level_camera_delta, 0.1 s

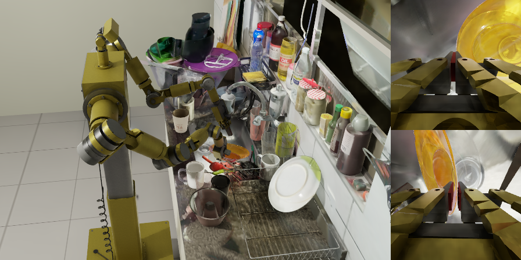R 145 1378 1755, 13 84 53, -36 54 -76, 7. L 199 1368 1966, 39 91 -17, -43 2 -90, 0. Camera 1462, 0 56 83, 100 0 0

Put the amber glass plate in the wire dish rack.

R499497500500500500493 L500500500500500500500
